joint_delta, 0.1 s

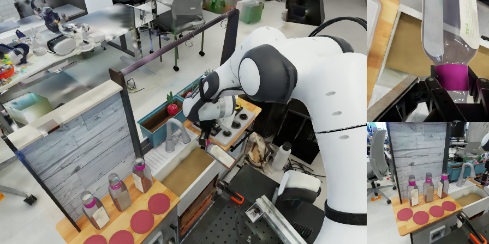R joints -29 51 1 -100 7 146 -57, 546 -273 91, -6 12 -99, -39 91 13, 40. Camera 153 295 919, 48 -52 -71, -74 -68 0

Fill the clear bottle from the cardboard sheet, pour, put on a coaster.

R487496481531473475472461
